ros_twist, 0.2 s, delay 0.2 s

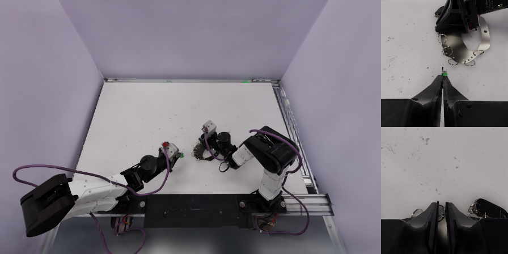R 324 -52 24, 70 62 -35, 67 -74 1, 8. L 199 60 103, 67 -70 -25, -72 -69 -1, 4. Camera -110 11 854, 52 -1 -86, -1 -100 0

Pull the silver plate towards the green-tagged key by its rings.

right_twist: {linear: {x: 0.000, y: 0.000, z: 0.000}, angular: {x: 0.00, y: 0.00, z: 0.00}}
right_gripper: {position: 0.007}
left_twist: {linear: {x: 0.000, y: 0.000, z: 0.000}, angular: {x: 0.00, y: 0.00, z: 0.00}}
left_gripper: {position: 0.000}
